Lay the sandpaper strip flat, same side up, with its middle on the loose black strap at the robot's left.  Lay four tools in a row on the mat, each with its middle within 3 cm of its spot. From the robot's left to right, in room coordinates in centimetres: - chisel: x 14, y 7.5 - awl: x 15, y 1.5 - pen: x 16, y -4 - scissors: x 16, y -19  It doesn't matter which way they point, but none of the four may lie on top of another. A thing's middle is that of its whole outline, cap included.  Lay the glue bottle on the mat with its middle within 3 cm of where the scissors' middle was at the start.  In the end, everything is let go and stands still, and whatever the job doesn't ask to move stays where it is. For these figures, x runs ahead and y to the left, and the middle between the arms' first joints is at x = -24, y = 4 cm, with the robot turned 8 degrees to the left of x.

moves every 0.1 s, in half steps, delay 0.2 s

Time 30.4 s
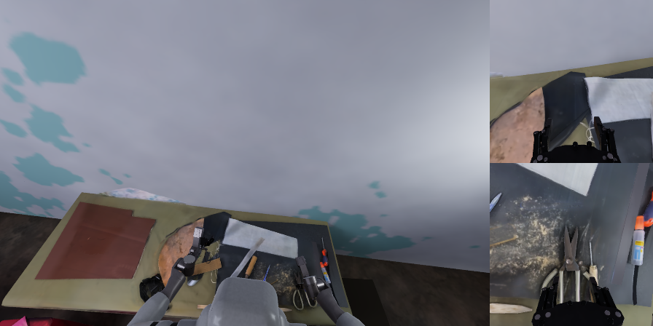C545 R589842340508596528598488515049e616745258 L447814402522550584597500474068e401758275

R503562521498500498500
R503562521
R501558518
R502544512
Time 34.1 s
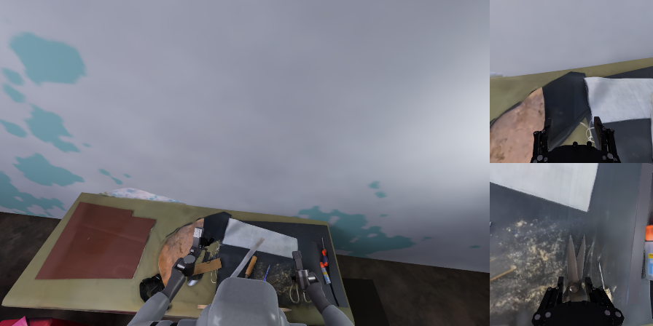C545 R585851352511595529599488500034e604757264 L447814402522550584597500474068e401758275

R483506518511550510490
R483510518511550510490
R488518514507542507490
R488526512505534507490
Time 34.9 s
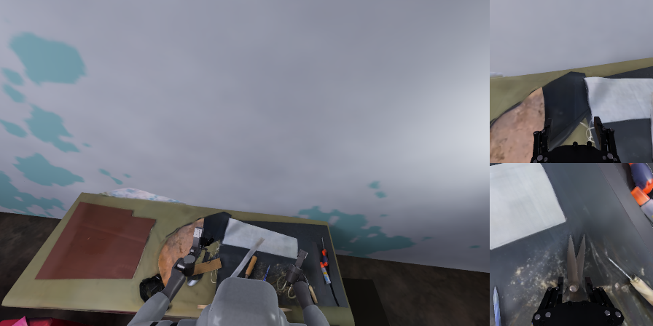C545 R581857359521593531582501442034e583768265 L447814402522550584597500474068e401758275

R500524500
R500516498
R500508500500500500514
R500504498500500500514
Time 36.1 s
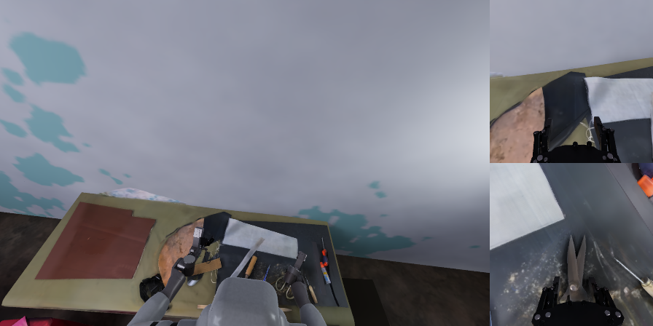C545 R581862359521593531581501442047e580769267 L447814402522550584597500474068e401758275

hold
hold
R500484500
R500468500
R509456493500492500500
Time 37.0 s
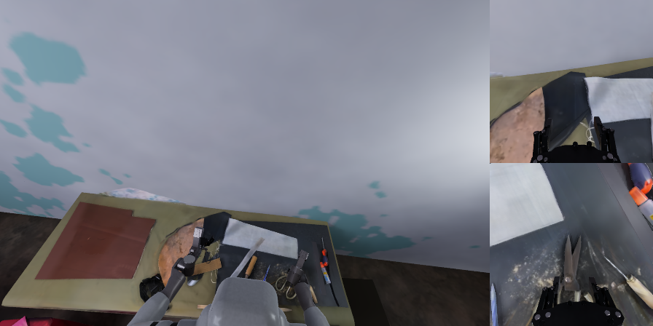C545 R582854357518593531586500449047e586767262 L447814402522550584597500474068e401758275

R559474439494450501500
R572482431492448497495
R573486427490444496500
R563490433490450496500
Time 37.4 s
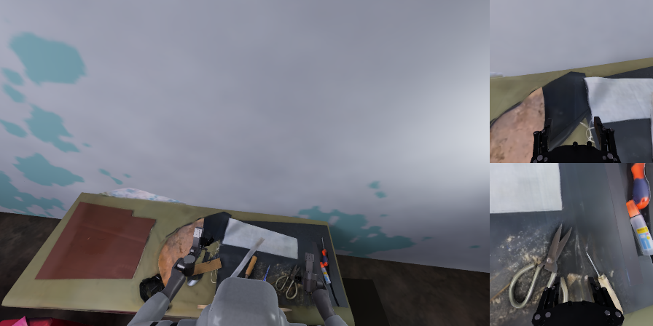C545 R592847347506595532598501479044e604755254 L447814402522550584597500474068e401758275

R558492443493458495500e561416498
R542494456494468497500e540438500
R534496463494476499500
R522498479496486499500
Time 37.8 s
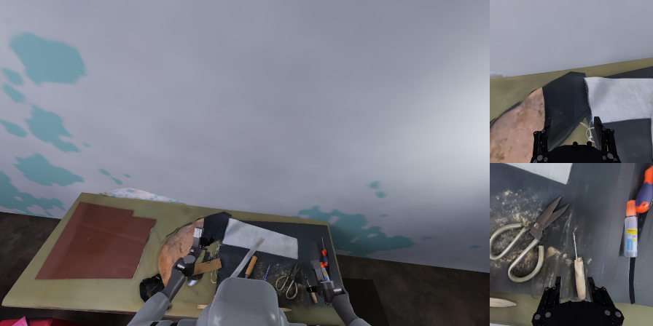C545 R603844334496596527599500515042e621737252 L447814402522550584597500474068e401758275

R514500490
R502500498
hold
hold
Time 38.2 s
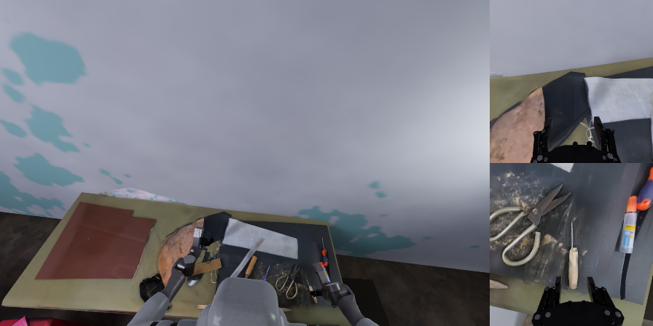C545 R606844331494597525598500521042e624732252 L447814402522550584597500474068e401758275

R499516504
R499532508500502500500
R498550514
R497560520502504500500
R497554516
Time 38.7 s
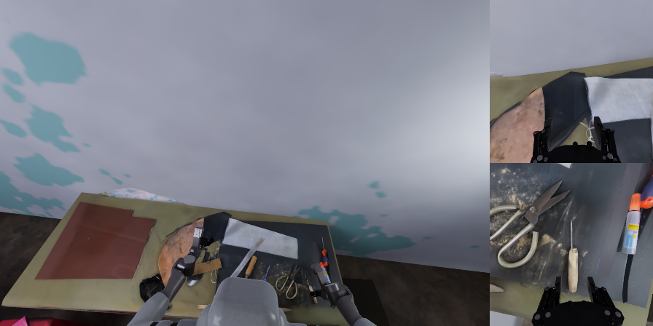C545 R606850332495597525598500521042e621736254 L447814402522550584597500474068e401758275

R496544512
R498530510
R497520506
R499510504500502500485
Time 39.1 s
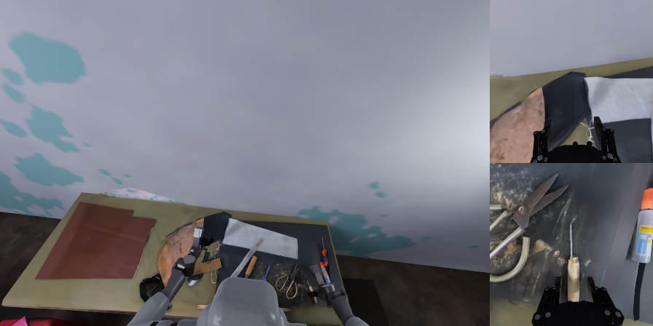C545 R606860334495597525598500519042e617743256 L447814402522550584597500474068e401758275

R500504502500502500485
R500502502500500500483
R500504502500500500490
R500502502500500500485
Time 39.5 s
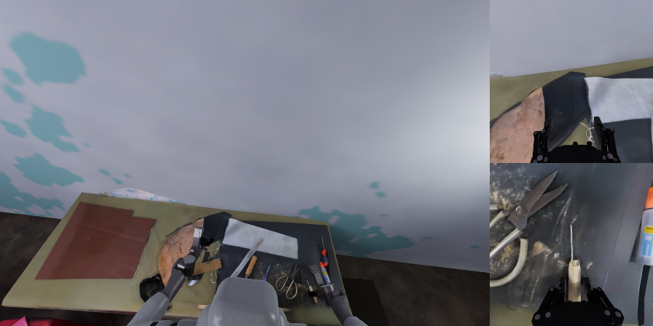C545 R606861335495597525598500519026e616745257 L447814402522550584597500474068e401758275

R500500502500500500489
R500500502500500500491
R500500502500500500491
R500500502500500500491
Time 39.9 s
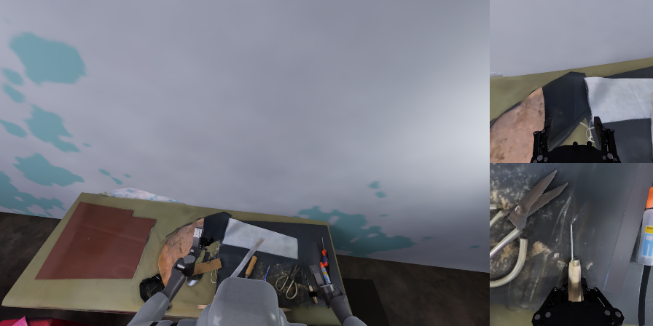C545 R606861335495597525598500519019e616745257 L447814402522550584597500474068e401758275

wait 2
R500486500
R500474500
R491460505
R483454503
R477460506
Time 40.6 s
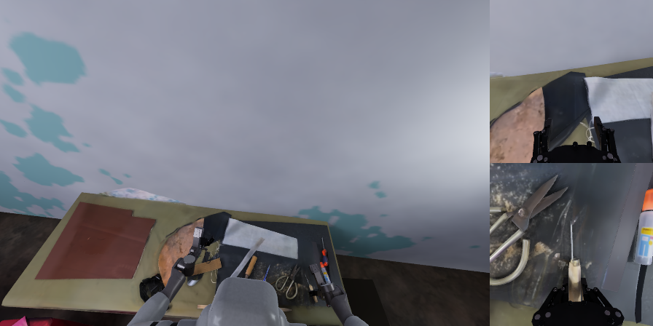C545 R605857335495597525598500519019e617743256 L447814402522550584597500474068e401758275

R477472506
R483486503e495506491
R493494503e495506493
hold
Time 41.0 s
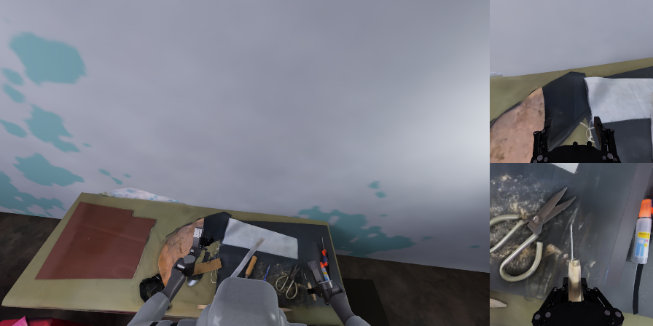C545 R601851336495597525598500519019e618741255 L447814402522550584597500474068e401758275

hold
hold
R477500504500504500490
R456500509500508500490
R426498518502512502490
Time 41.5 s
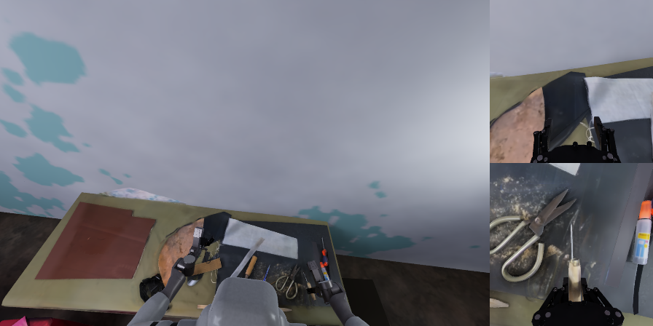C545 R601851336496597525598499518019e617743254 L447814402522550584597500474068e401758275

R413496526502514502490
R388496530501518504490
R375496534504520503490
R364496537503520505490
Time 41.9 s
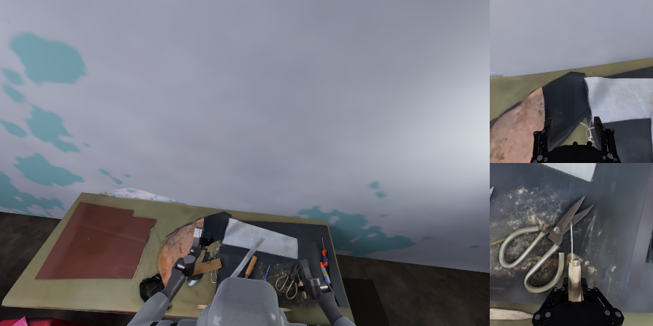C545 R584851339500597525600498507019e605754254 L447814402522550584597500474068e401758275

R365496535501522504490
R369496535501522504490
R367498533501522506490
R369500532501520504490
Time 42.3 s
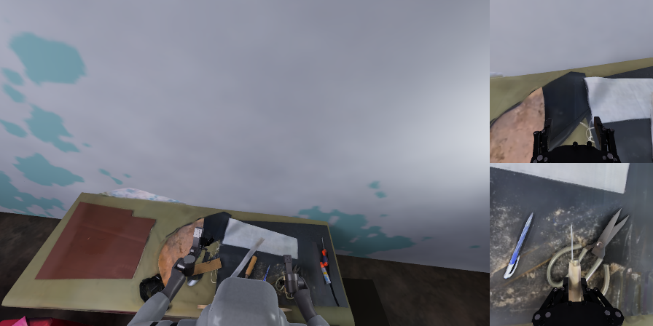C545 R559851346504597526600498491019e582767256 L447814402522550584597500474068e401758275

R372502530500520502490
R388510526500518502490
R405518523499514504490e448500546
R437528514500510502490e479498543
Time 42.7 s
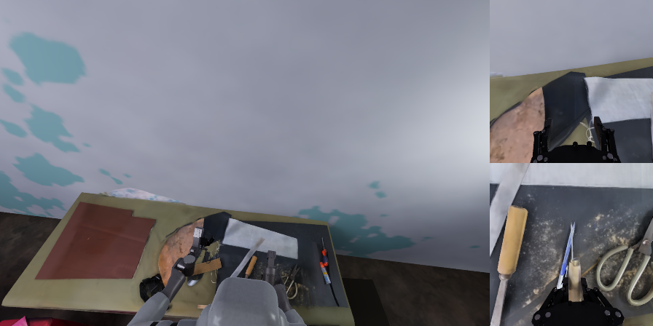C545 R534852352506597525597500476019e562772263 L447814402522550584597500474068e401758275

R459532514
R481534507
R493532503500502498490
R502524502
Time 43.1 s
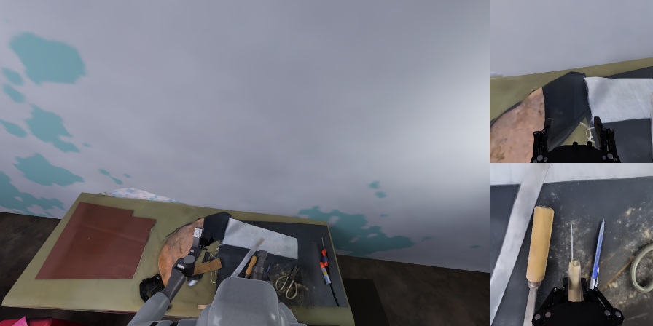C545 R524858354506597525596501472019e556772269 L447814402522550584597500474068e401758275

R498516500e519498521
R500506502500500500514e525498520
R509502506500498498514
R503500505500500498510
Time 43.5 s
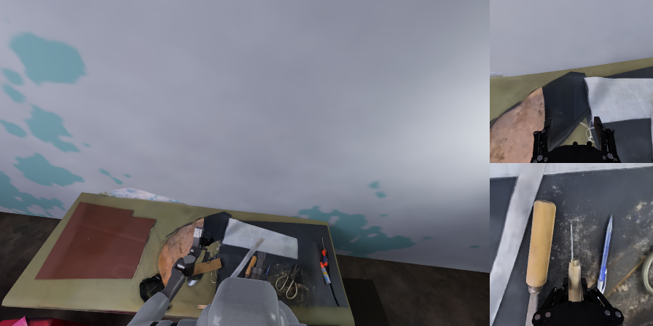C545 R524862353507597525596501471021e557771272 L447814402522550584597500474068e401758275

hold
hold
hold
hold
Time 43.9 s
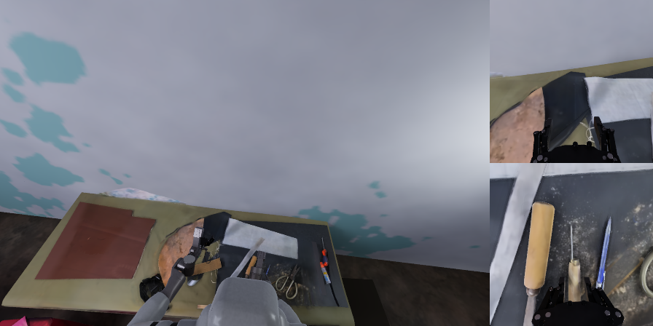C545 R524862354508597525596500471031e558771273 L447814402522550584597500474068e401758275

R504484499
R504468499
R516462501500498502500
R532462501500496500500
R561462502500494498500e551500484
R573462500500492498500e559498483
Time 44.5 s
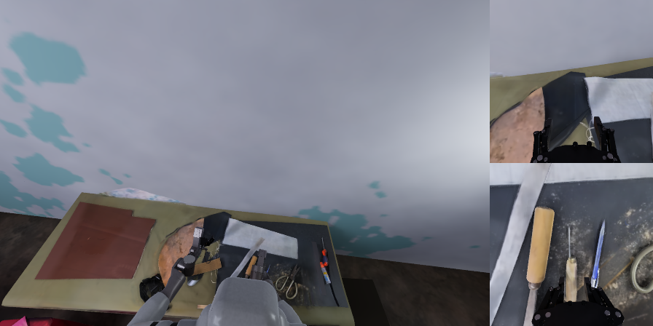C545 R528855354508597525596499473031e562771271 L447814402522550584597500474068e401758275

R603472502501490494500
R615482502501488496500
R631490503501488494500
R637494502501488494500
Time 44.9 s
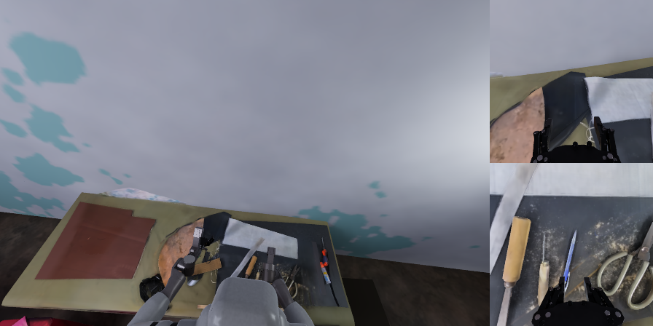C545 R543849354507597525598498479031e573770268 L447814402522550584597500474068e401758275

R638496500499486494506
R640494500499486492506
R641492503499486492505
R641494503499486492500
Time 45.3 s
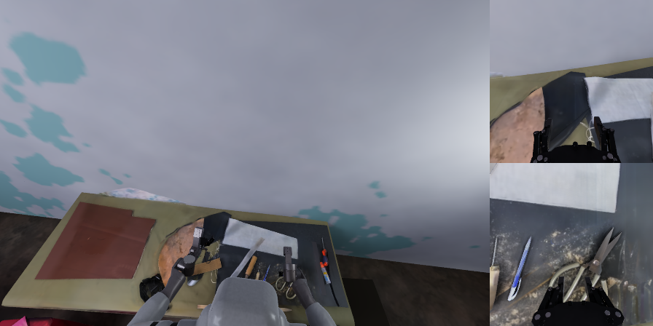C545 R569848355507596526599496489034e592764266 L447814402522550584597500474068e401758275

R643496503499488492500
R642496501499488492500
R639494502499486492500
R635494502499486492500
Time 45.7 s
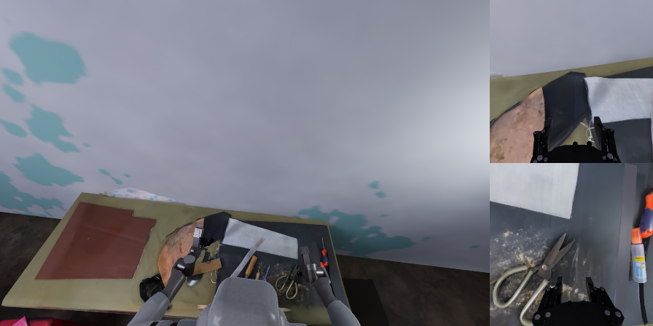C545 R600847356508596527600492501038e610751267 L447814402522550584597500474068e401758275

R619494501499490492500
R603494501499492494500
R579496501499494496500
R567496501499496496500
